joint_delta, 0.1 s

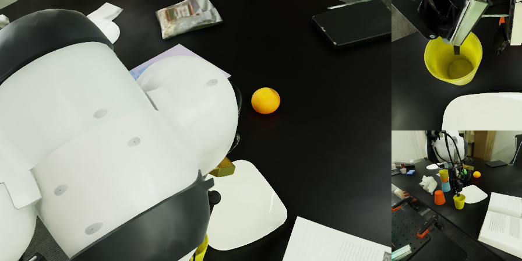R joints -45 44 42 -130 -69 140 -108, 465 8 93, -6 -14 -99, 33 93 -15, 44. Camera 103 -364 958, 50 45 -74, 67 -74 0

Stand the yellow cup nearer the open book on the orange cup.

R519532481524480501513501
